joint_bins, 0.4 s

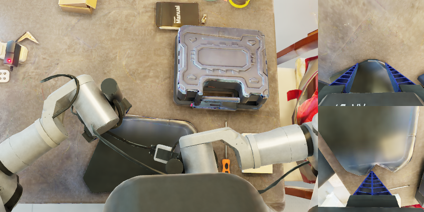R joints -51 -39 85 -124 -40 87 -64, 167 -105 17, 3 1 -100, 96 -29 3, 0. L joints -35 35 -47 -104 44 93 -7, 281 127 17, 0 1 -100, 63 -78 -1, 86. Camera 162 -5 1007, 17 -1 -99, -5 -100 0

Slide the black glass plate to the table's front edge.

132 120 128 123 129 127 132 0 118 126 114 129 131 125 117 211
